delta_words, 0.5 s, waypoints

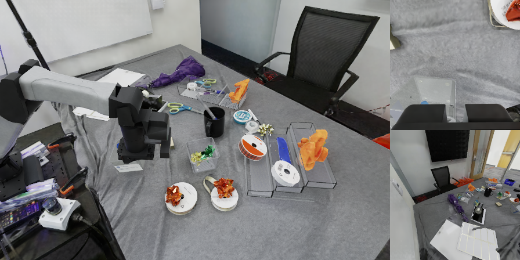R -251 523 445, -14 98 14, 0 14 -99, 1. Camera 623, -4 67 74, 100 6 0

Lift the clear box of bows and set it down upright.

R left 17 down 31 away 1 tipaway 1 tipleft 7 close 1
